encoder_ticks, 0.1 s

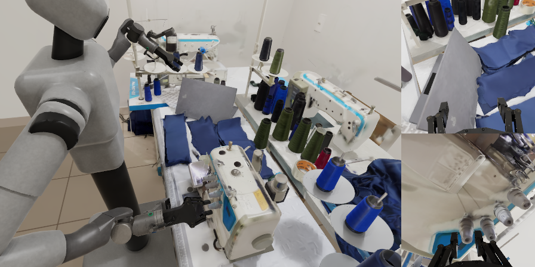R joints -50 42 -14 -113 -97 48 -16, 311 -291 160, 100 1 2, -2 66 75, 25. L joints 24 43 -56 -118 -15 60 -71, 361 425 310, 74 -33 -59, -39 -92 4, 72. Camera 194 -655 786, 19 74 -65, 97 -25 0
1475,2528,1885,764,947,2589,1862,25,2319,2533,1409,704,1879,2726,1244,72

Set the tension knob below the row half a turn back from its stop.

1480,2527,1884,765,943,2590,1866,24,2319,2533,1409,704,1879,2726,1244,72
